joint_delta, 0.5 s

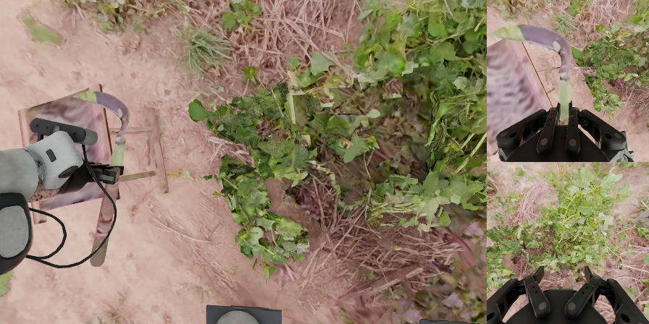R joints -6 -63 -4 -159 -1 123 -10, 348 -357 520, 47 -3 -88, 1 -100 4, 90. L joints 109 38 -93 -115 32 108 15, 492 539 388, 2 -13 -99, -20 -97 12, 20. Camera 506 139 1033, 0 16 -99, 0 -99 -16

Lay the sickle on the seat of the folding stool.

L415498621611520490460480
